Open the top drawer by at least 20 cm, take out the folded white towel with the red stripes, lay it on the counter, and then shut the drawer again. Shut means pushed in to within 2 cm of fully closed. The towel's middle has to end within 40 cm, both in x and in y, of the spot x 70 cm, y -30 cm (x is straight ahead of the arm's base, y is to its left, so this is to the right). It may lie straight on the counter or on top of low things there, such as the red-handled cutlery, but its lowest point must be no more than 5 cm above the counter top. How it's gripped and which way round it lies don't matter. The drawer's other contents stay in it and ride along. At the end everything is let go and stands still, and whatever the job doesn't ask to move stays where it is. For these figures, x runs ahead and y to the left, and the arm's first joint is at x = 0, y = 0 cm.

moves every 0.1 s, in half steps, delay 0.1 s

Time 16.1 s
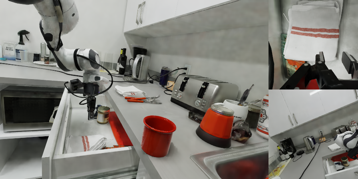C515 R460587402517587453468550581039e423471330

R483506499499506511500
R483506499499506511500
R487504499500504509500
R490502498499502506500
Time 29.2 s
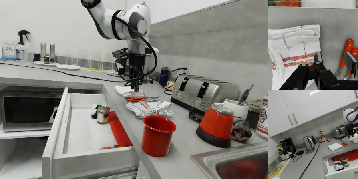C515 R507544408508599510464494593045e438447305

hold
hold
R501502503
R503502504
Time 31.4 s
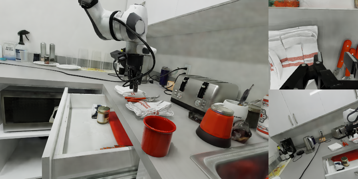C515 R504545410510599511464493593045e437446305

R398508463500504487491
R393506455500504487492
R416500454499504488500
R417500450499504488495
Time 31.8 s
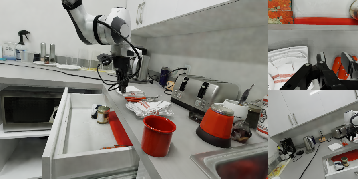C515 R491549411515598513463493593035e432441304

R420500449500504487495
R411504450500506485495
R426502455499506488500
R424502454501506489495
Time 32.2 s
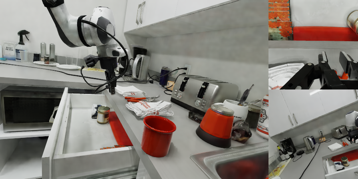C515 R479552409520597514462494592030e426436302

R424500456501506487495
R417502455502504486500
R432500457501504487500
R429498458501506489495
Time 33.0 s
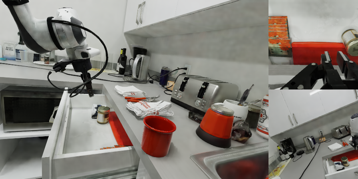C515 R456557405530594515462497593020e415430301

R430498461503506488495
R421500461504504486500
R437498464504504491500
R435498465504506491495
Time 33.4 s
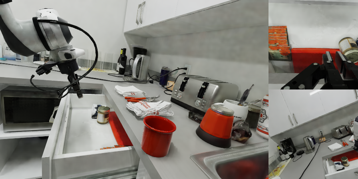C515 R444560402535592516462498593015e411429301

R435498465503506488495
R425500463504506486500
R442496464503506488500
R442496464502506486495
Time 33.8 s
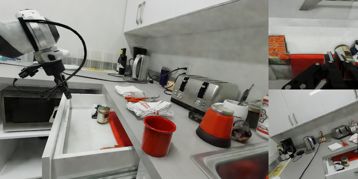C515 R430563401539590519462497592010e406428302

R442498464502506486495
R434502462503506484500
R448498465502506486500
R453514469502508486500
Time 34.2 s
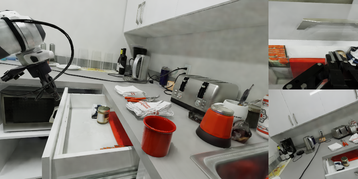C515 R419565398543588520462498592005e402428303

R456528471503508484500
R451546473503506484490
R462540478501506487496
R479554484501506487497
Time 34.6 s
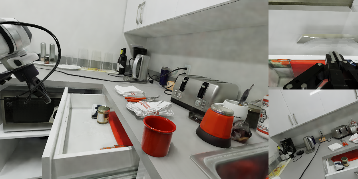C515 R412570396548585521463498593003e399430305

R497566492501506487500
R505580498504506486500
R509566500503506488500
R521570507503504488500
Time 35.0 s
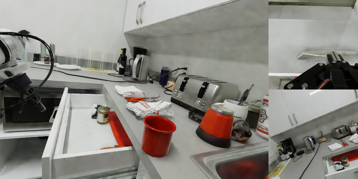C515 R408581394552583521464499593000e397435313

R533570513503504488500
R537556515503504488500
R545538517502504490500
R550518521502504492500
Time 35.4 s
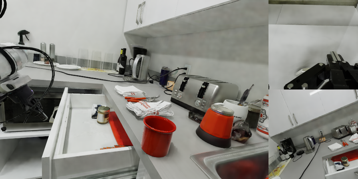C515 R411590395554582521464500593000e397441319

R553502523503504493500
R556494522503502495500
R570494524
R587494527
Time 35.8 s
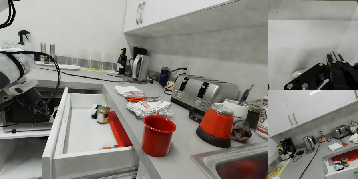C515 R417592398556580521465500594000e399444321

R581492525
R600488531
R611484536
R621484539
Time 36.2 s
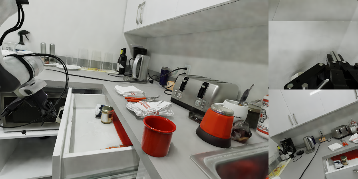C515 R424593400555581521465499594000e402446322

R602484532
R606484534
R607484535
R611484536
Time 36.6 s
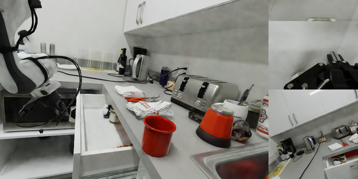C515 R436593405555581521465499594000e407448323

R594484531
R599484533
R605484536
R612484539
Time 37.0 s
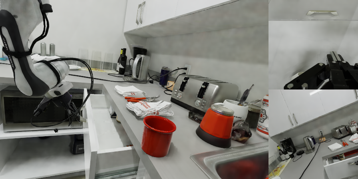C515 R447593409555581521465499594000e411451324

R595484533
R598484535
R603484535
R608484537
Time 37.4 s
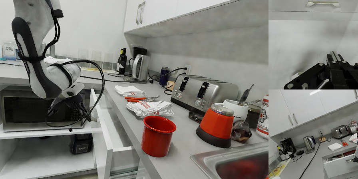C515 R459593413555580522464499593000e416455325

R591484531
R598484535
R602484537
R609484540
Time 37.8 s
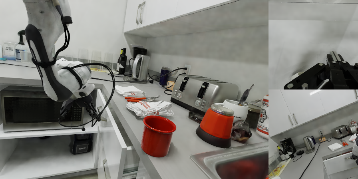C515 R470593417556580522464499593000e421459326

R606484538
R598484535
R574484526
R549484518
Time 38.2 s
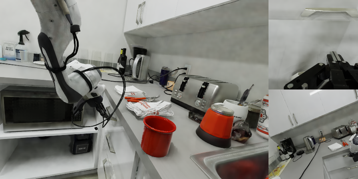C515 R482593421556580522464500593000e425464326

R502482501
R464478488
R430446474498502499540
R405414458498504499540
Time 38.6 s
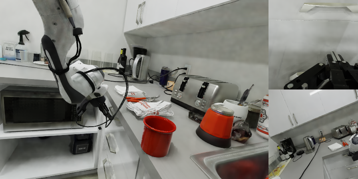C515 R482593423556580522464499593002e426464326

R392382443498504499540
R421396441497506496540
R423388429495506496540
R452422433495508496540
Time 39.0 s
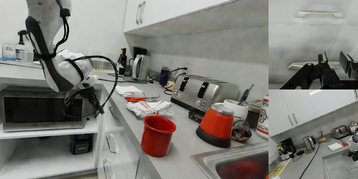C515 R468582422555580525462498592035e420454323

R470446442495508497540
R487468452496508498540
R497482459496508498530
R501486465496508498521
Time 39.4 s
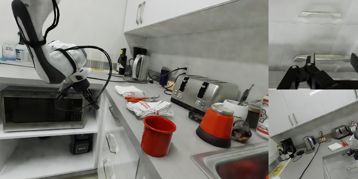C515 R463576418555580524462499592072e417447319

R503484470496508498512
R502482477498508499500
R500484485
R500490491
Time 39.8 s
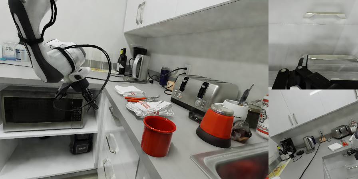C515 R464575415556580522465500594088e416445318

R499498497
hold
R501504503
R500504504
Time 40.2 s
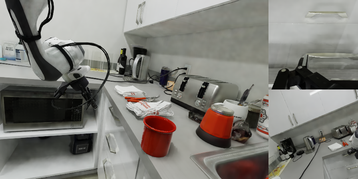C515 R463573414557580521466500594088e415444317

R500504504
R500504504
R500504504
R500504504
R500504504
R502504505
R502504505
R502504505
R502504505
R502502505
R502502505
hold
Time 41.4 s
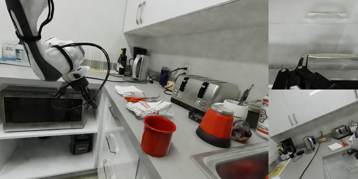C515 R463574414557580521466500594088e415444317

hold
hold
hold
hold
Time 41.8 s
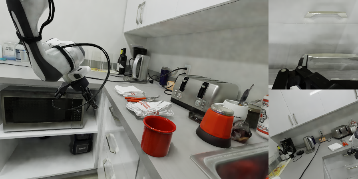C515 R463574414557580521466500594088e415444318

hold
hold
hold
hold
